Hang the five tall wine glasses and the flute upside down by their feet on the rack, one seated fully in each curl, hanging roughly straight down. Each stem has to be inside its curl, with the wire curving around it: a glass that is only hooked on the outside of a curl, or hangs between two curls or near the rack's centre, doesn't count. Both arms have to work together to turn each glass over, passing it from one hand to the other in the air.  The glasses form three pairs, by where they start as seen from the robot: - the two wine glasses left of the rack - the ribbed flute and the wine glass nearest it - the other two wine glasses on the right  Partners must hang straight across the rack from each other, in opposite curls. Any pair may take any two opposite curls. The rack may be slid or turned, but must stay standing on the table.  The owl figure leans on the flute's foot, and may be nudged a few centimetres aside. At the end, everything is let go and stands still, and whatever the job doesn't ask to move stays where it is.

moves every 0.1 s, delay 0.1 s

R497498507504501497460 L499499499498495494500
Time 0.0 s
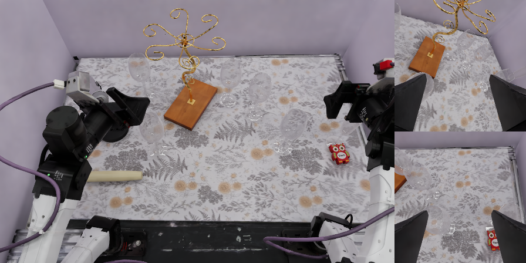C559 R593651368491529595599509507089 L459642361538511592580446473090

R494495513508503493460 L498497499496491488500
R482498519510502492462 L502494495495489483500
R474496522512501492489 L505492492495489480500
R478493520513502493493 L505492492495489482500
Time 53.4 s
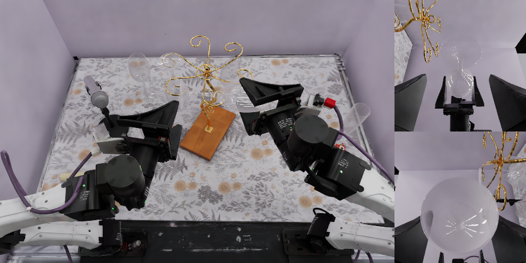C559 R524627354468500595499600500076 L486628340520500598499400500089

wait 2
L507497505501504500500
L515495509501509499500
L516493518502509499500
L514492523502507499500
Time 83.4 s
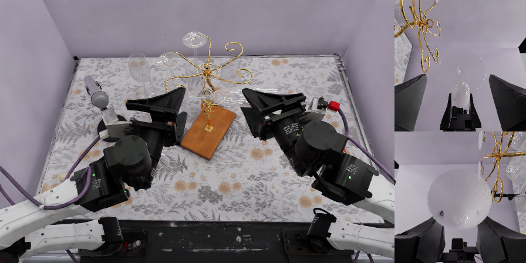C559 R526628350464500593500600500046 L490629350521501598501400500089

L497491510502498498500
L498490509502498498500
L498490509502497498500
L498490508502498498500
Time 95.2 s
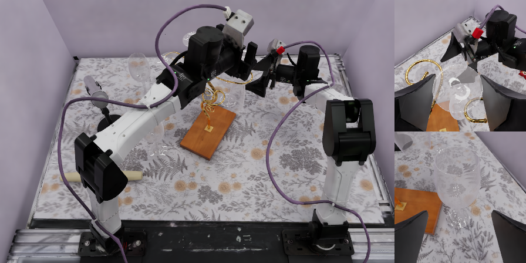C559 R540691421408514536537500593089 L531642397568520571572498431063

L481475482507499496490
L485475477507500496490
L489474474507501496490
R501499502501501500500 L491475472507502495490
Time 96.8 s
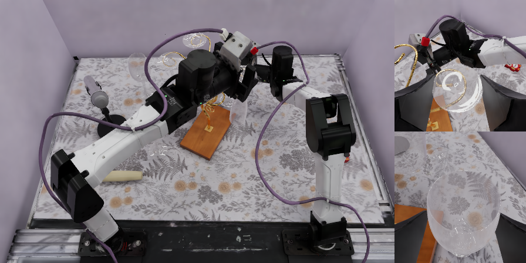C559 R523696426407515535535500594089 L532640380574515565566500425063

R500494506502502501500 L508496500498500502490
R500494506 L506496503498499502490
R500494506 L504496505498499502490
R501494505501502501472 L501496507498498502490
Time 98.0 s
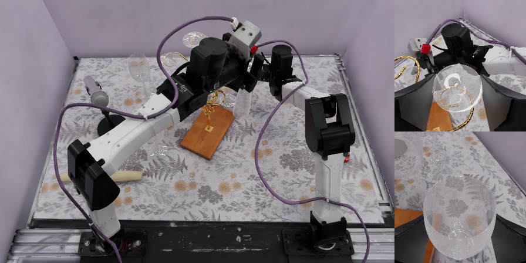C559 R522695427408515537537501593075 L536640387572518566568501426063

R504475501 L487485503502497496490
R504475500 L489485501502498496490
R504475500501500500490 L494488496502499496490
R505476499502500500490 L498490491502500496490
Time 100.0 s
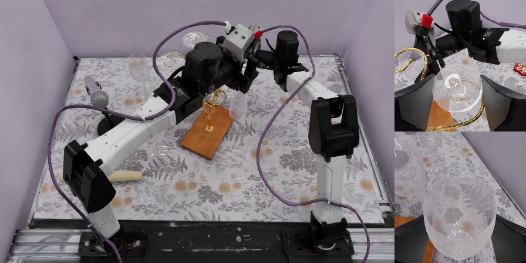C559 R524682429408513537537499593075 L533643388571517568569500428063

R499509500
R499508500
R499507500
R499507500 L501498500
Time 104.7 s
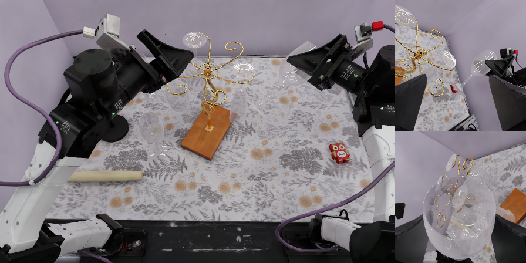C559 R558631378437508577547583530075 L488611363552507585558424470089

R495483479492517515490 L484526484489491484500
R494483479492520517490 L485525482489490482500
R491487479490523520490 L488533480487489480500
R491488479491525522490 L490532481486488478500
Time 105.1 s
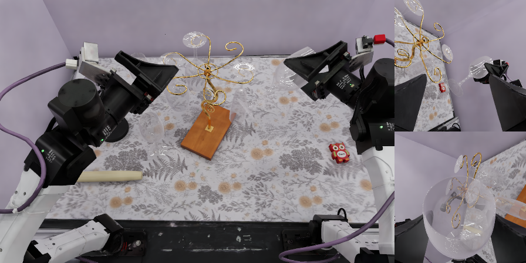C559 R553628370445507583540590519075 L482615354547505588546414480089

R493490483492527523490 L495530485487487477500
R495493488492529523490 L499530490487485477500
R495496492493530523490 L504529494488484477500
R497497495495532523490 L507530497489482478500
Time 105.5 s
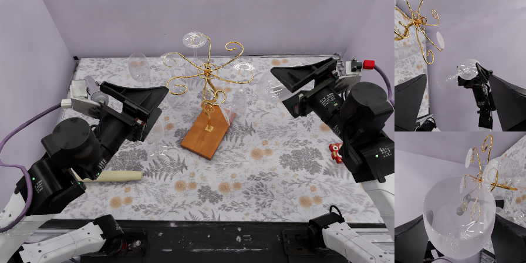C559 R543626361455506589526596507075 L480620343545502589525404490089

R498498497497535522490 L505522501492479478500
R500496498499537522490 L502515504495476477500
R502485499504537523490 L500510507497479483500
R505479502506535523490 L501511508499483489500
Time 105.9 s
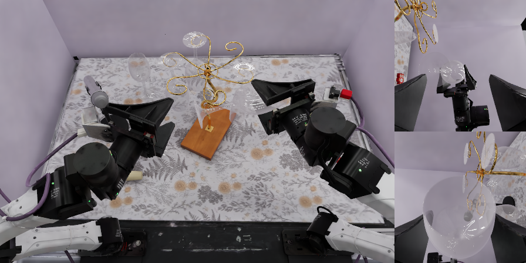C559 R531630354473507596513599497075 L484623338534499594500400499089

R513476504507530521490 L503513508499488496500
R513481504505521516490 L506517507499492502500
R513484502504513512490 L508519505498495505500
R508487499503507509490 L511522504498498508500
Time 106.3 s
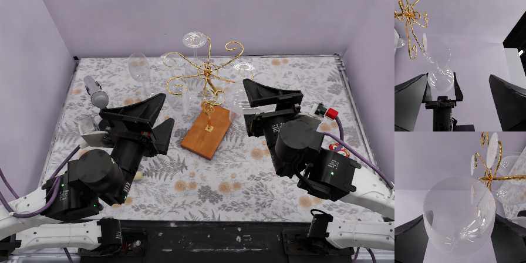C559 R528629355489502599505600499075 L482621339526496596491400498089

R502492498502503506490 L512523504498499509500
R498496497501502505490 L513524503498499510500
R497498498500501504490 L513524503498500510500
R496499498500501503490 L514524503498500510500
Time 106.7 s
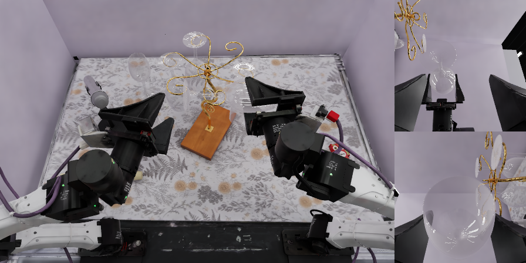C559 R528628355490500600502600500075 L482621339526496597490400498089

R496498498500500503490 L514524503498500510500
R499497498500501503490 L514525503498500510500
R501496499501501504490 L514525503498500510500
R503495499501502504490 L514524503498500510500
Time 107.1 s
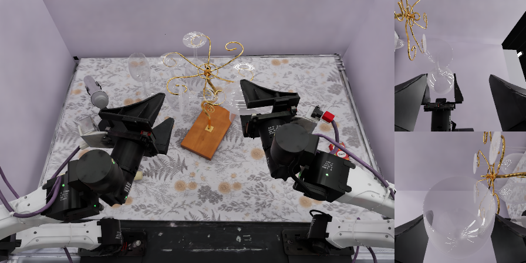C559 R525629354489501599504600499075 L482621339526496597490400498089

R504494500501502504490 L514524503498500510500
R504494500501502504490 L513524503498500510500
R504494499501502504490 L512523503498500510500
R504494500501502504490 L508518502499500508500
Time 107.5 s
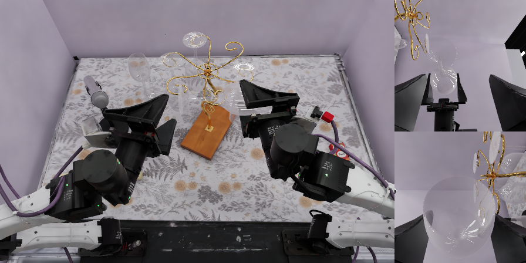C559 R525629354489501599503600499075 L484623340526497597494400499089

R503495500501502503490 L503510501500500505500
R503496500 L499504500
R502498500 L498500500
L497498499
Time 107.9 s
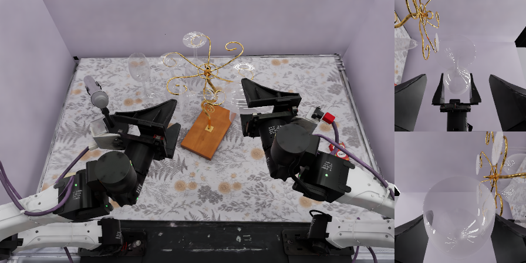C559 R526628354490500600501600500075 L486627340526500597499400500089

L498497499
L498498499
hold
hold
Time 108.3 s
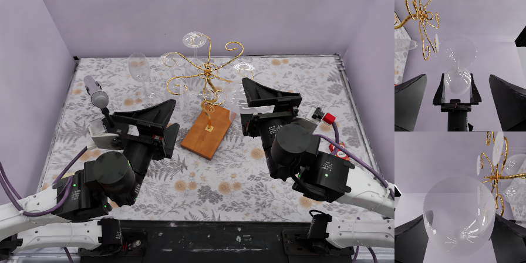C559 R526628354491499600500600501075 L485627340526499597500400500089

hold
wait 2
L509497504500505497500
L517494507501510496500
L519494516501510495500
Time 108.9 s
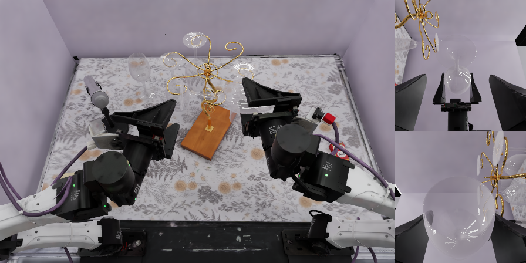C559 R526628354491499600500600501075 L486627340527499596500400499089

L519495523502508496500
L517497517501507496500
L515497515501506497500
L511495512501504497500
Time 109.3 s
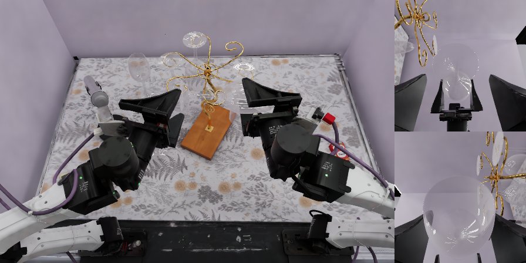C559 R526628354491500600500600500075 L488627347531499595499400499089

L506493515501501496500
L505493513501500496500
L503492511501500496500
L501490509502499496500
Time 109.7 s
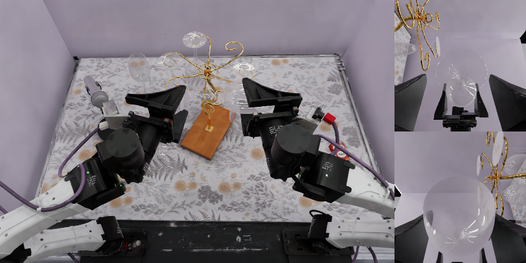C559 R526628354491499600500600501075 L491630351531501595501400500089

L499489509502498496500
L498489510502498496500
L498490510501497496500
L497489508502498496500
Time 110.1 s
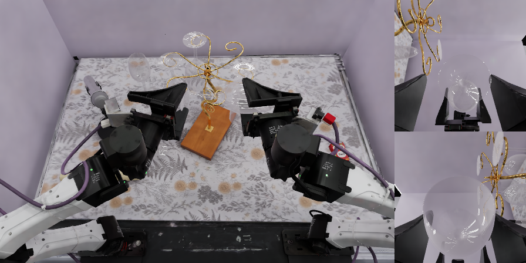C559 R526628354491499600500600501075 L490630354529501596502400501089

L499488505502499496500
L499486503502499495500
L500488502502500496500
L500488502502500496500
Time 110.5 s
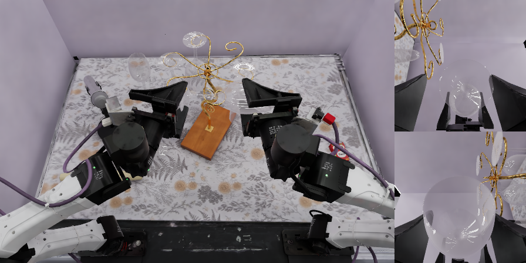C559 R526628354491500600501600500075 L490631355528502596503400501089

L499488502502500496500
L499488502502500496500
L499488501502500496500
L499489499501500496500
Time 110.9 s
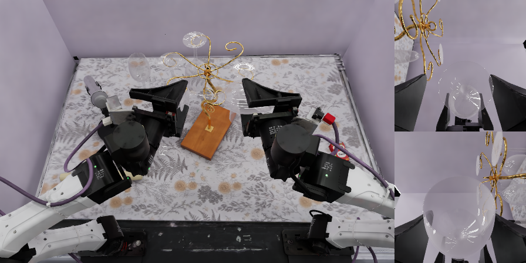C559 R526628354491500600501600500075 L490631356528501596502400501089

L500492499501500497500
L500496499
hold
hold
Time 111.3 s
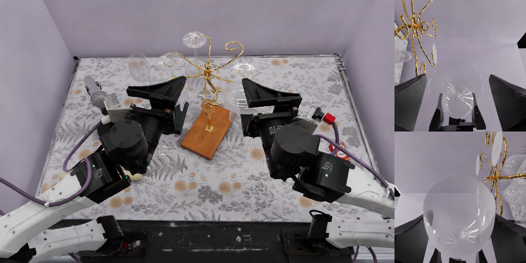C559 R526628354491500600501600500075 L490628355528499596499400499089

hold
hold
hold
hold
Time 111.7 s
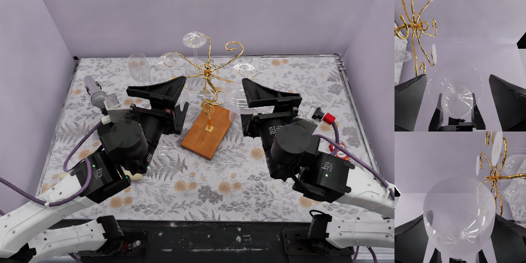C559 R526628354491500600501600500075 L490628355528499596499400499089

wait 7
L500501500500500501465
L500502500500500501465
L500501500500500500475
L500501500500500500487
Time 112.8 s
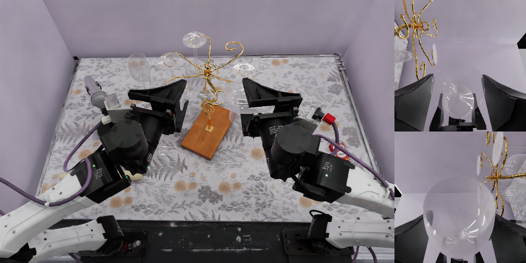C559 R526628354491499600499600500075 L490628356528499596499400500069

L500501500500500500487
L500501500500500500487
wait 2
R500500500500500500516
R500500500500500500516
R500500500499500500514
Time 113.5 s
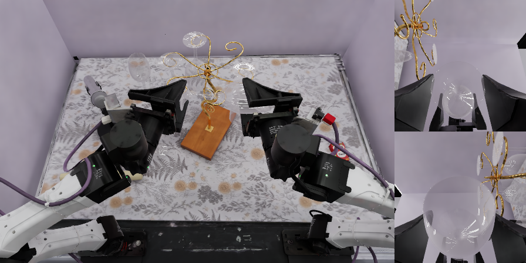C559 R526628354491499600499600501088 L490628356528499596499400500069

hold
hold
hold
hold
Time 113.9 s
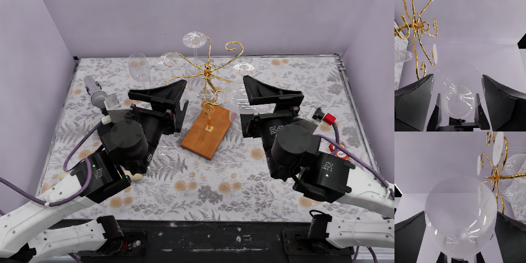C559 R526628354491500600499600500089 L490628356528499596499400500069

R503501501500502499500
R505502502500503499500
R511504494499506498500
R517505485499510498500
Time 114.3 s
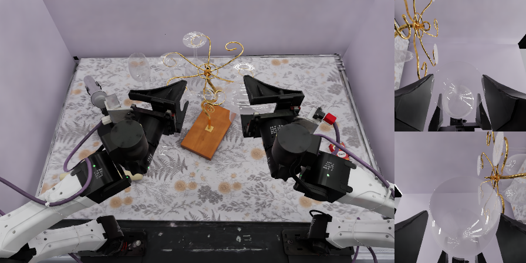C559 R527627354491500600499600500089 L490628356528500596499400500069

R516506471499508497500
R515505463500505497500
R514505473500505497500
R511509481500500493500
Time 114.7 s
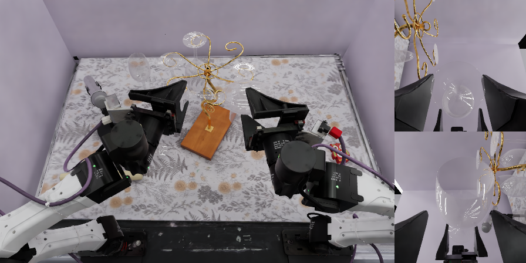C559 R527626342489500599499600500089 L490629356528500596499400500069

R507514487500495490500
R513516496500489486500
R520519503500485482500
R527522511501481479500 L501500500500501501490
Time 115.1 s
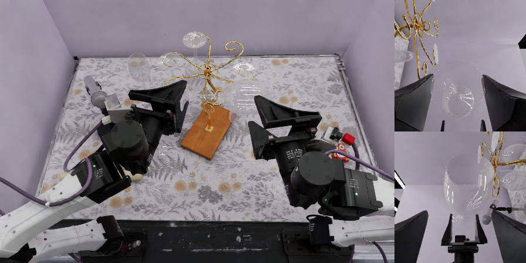C559 R533625339483499599501600501089 L490629356528500596499400500069

R528524514501478478500 L502501499500502502490
R517522510501478481500 L505503497501505507490
R503518504501478485500 L508506496501507513490
R490518502499483489500 L510507495503510519490
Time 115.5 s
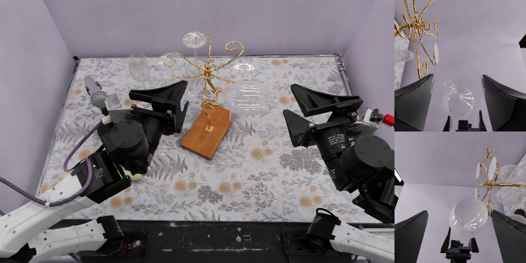C559 R550624345480497598508600505089 L491629355529500596501400499069

R492514503499492493500 L510507495504512524490
R494510502500496495500 L509503496505513526490
R496509503500499496500 L508499496507513527490
R497508503500499496500 L508495496508513526490
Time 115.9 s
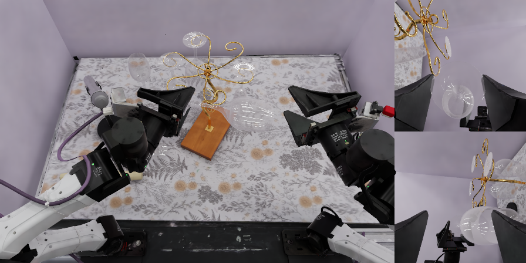C559 R549626346472499596513599504089 L493632355538504593521402496069

R497508503500499497500 L508495496509513526490
R497508503500500497500 L508496497510513526490
R497508503501500497500 L508496497510512526490
R498507504 L508495497511512525490
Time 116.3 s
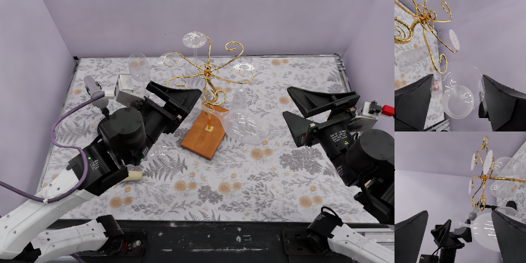C559 R549626346470500596514599504089 L496633355547508588544412484069

R499505503 L509494497511512525490
R500498501 L509494498511512524490
R501495500 L509494498512512524490
R501496500 L510494497512513524490
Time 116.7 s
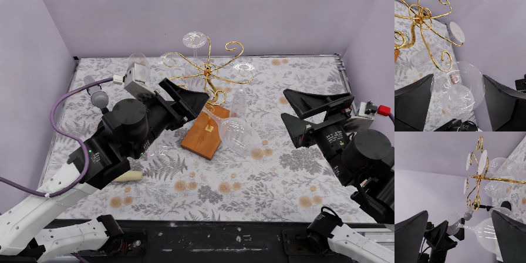C559 R548628346470501596517599504089 L499633354554511584558423473069

R501498500 L511494496512514524490
L512494496513514523490
L512494496513514522490
L513495497513514522490
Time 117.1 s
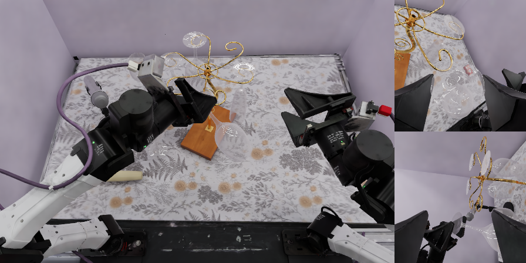C559 R548628346470499596516599506089 L503633354562515577569443456069

L515494497514515522490
L518493497514516521490
L519495497515517520490
L521496498515517519490
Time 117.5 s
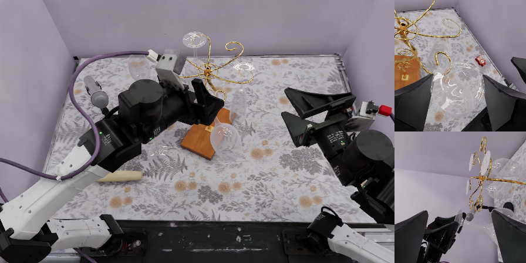C559 R548628346471499596516599506089 L508633355567520571572463442069

L524496499516517519490
L526497501516517518490
L525498502515516516490
L519497502513513512490
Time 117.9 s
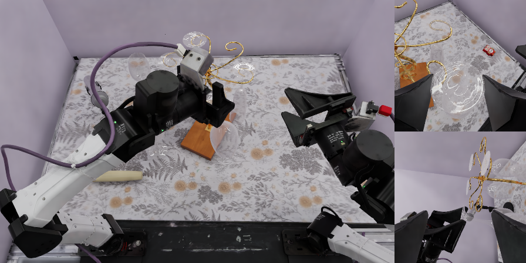C559 R548628346471499596516599506089 L515635356573524564568480430069

L515497502511510509490
L512495501509508506490
L511492501508507504490
L511491502507506503490
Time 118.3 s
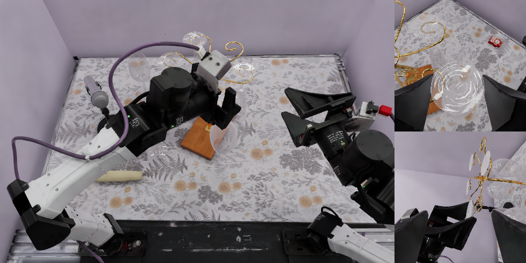C559 R548628346471499596516599506089 L519640358575528560563493423069

L510489502507506502490
L510488501505504501490
L509489501504503500490
L508489501503502499490
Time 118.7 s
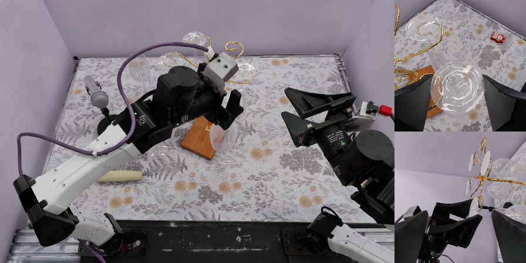C559 R548628346471499596516599506089 L521641359576530558561497421069

L506489500503502499490
L504487500503502498490
L503485500503502498490
L503485500503502498490
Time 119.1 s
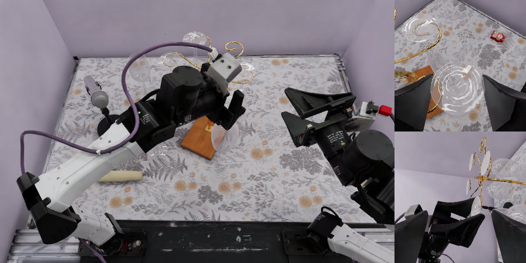C559 R548628346471499596516599505089 L522642359576531558561497421069

L503485500503502498490
L503485499503502498490
L502487499503501498490
L501493499
L501498499
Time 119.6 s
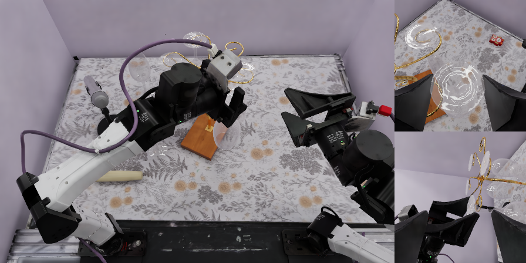C559 R548628346471500596516599505089 L523639359577528557560498420069

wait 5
L501497510501498498490
L502494518501496497490
L502497524500495499490
L501501525499495500490
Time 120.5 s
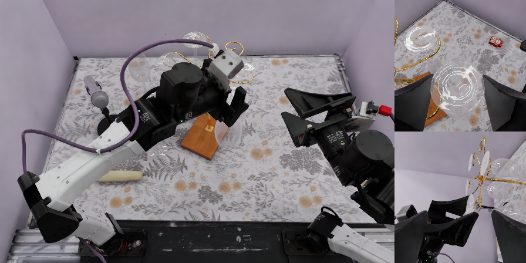C559 R548628346471500596516599505089 L525638361577527558560498420069

L498500527499495500490
L496498527500495499490
L496495526501494498490
L495494525501495498490
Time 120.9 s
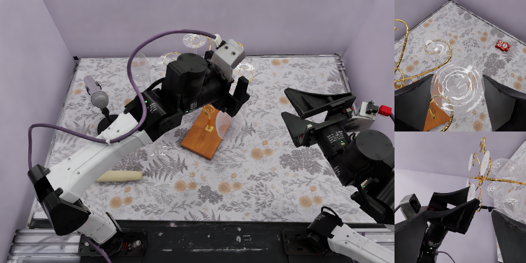C559 R548628346471500596516599505089 L525639367575527561564498423069

L491496521501495498490
L487496520501494498490
L483495517502494497490
L482494514502495497490
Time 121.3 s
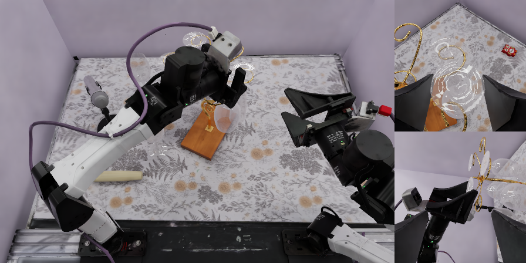C559 R548628346471500596516599505089 L523638373572526564567498426069

L480495512502495496490
L478497509501495496490
L476499504500496496490
L476497499500496496490
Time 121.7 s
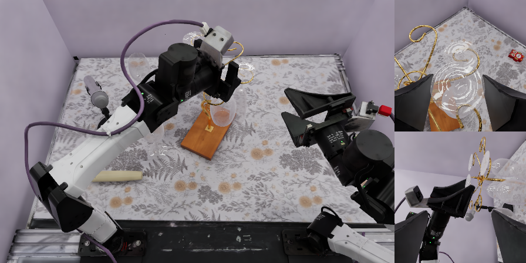C559 R548628346471500596516599505089 L519637377569523568570498429069

L476497495500497495490
L476498493499497495490
L476502490498498496490
L477505489496498497490
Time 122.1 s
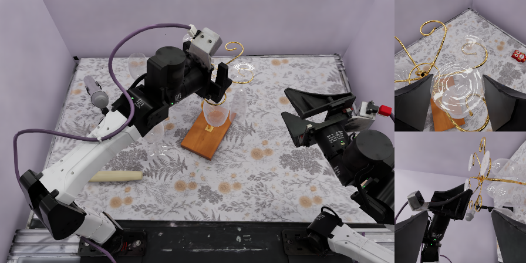C559 R548628346471500596516599505089 L513637377568521570572498431069

L484506483496500498490
L490506477496502498490
L493508476496502499490
L494509476496502500490
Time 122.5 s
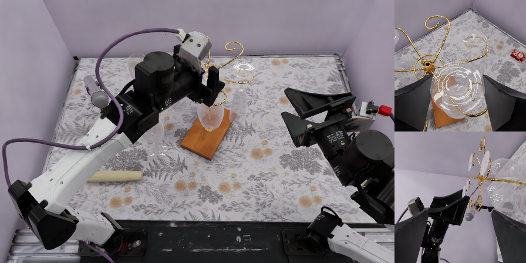C559 R548628346471500596516599505089 L508636373568520570572496431069

L497509478496503501490
L497511481496502502490
L498511484496502502490
L500510486496502502490
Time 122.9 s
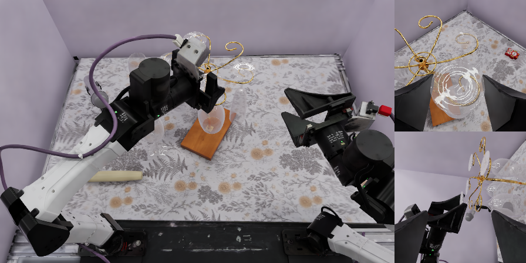C559 R548628346471500596516599505089 L509635368571518568570496428069

L502512489496502503490
L505515491495502504490
L507514492496502505490
L507513494496502505490
